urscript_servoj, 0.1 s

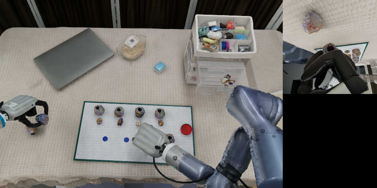R joints 72 -101 -20 -117 -46 87 -73, 256 -40 70, 0 0 -100, 47 88 0, 32, tips -16 95 115, -31 126 135, -30 80 81, -46 82 72, -61 84 62. L joints -33 -72 15 -63 97 61 -44, 350 344 65, -26 -65 -72, 93 -37 0, 34, tips 22 97 113, 42 129 131, 35 83 75, 52 79 71, 66 78 58. Camera 9 -4 871, 49 -1 -87, 0 -100 1
servoj([1.2484, -1.7583, -0.3570, -2.0418, -0.8060, 1.5192, -1.2814]) # right
rq_move(171) # right
set_thumb([-0.016, 0.095, 0.115]) # right
set_index([-0.031, 0.126, 0.135]) # right
set_middle([-0.030, 0.080, 0.081]) # right
set_ring([-0.046, 0.082, 0.072]) # right
set_little([-0.061, 0.084, 0.062]) # right
servoj([-0.5768, -1.2549, 0.2538, -1.0952, 1.6985, 1.0599, -0.7650]) # left
rq_move(167) # left
set_thumb([0.022, 0.097, 0.113]) # left
set_index([0.042, 0.129, 0.131]) # left
set_middle([0.035, 0.083, 0.075]) # left
set_ring([0.052, 0.079, 0.071]) # left
set_little([0.066, 0.078, 0.058]) # left

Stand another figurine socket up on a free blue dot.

servoj([1.2776, -1.6354, -0.3544, -2.1359, -0.8024, 1.4940, -1.2318]) # right
rq_move(156) # right
set_thumb([-0.016, 0.096, 0.114]) # right
set_index([-0.031, 0.125, 0.134]) # right
servoj([-0.6156, -1.1610, 0.2360, -1.2785, 1.6718, 1.0191, -0.6214]) # left
rq_move(255) # left
set_thumb([0.022, 0.096, 0.114]) # left
set_middle([0.035, 0.083, 0.074]) # left
